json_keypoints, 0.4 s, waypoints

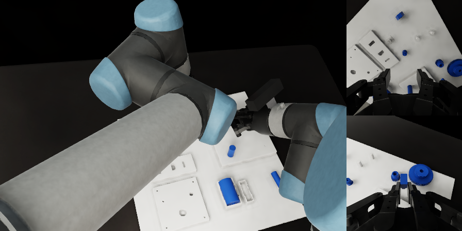R 620 -175 67, 54 49 -68, 67 -75 0, 12. L 567 -41 133, -7 -17 -98, 91 -42 0, 46. Camera 153 -10 755, 57 -1 -82, -2 -100 0
{"right": {"points": [555.3, -233.0, 148.7, 610.0, -162.8, 66.6, 631.0, -186.3, 66.6]}, "left": {"points": [575.8, -21.0, 250.9, 597.0, -54.9, 133.0, 536.7, -27.0, 132.8]}}

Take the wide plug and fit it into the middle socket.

{"right": {"points": [549.7, -223.0, 159.1, 597.6, -149.1, 76.9, 613.3, -162.1, 76.9]}, "left": {"points": [591.3, -42.0, 245.6, 609.0, -73.1, 127.4, 556.0, -48.5, 127.4]}}
